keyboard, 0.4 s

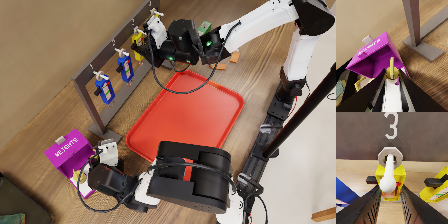R -88 564 582, -85 26 46, 47 -2 88, 36. L -227 728 259, -65 43 63, 76 45 47, 24. Camera 794, 0 86 51, 100 0 0

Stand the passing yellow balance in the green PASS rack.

R> d38 r2 s19 x10 L> s1 x4
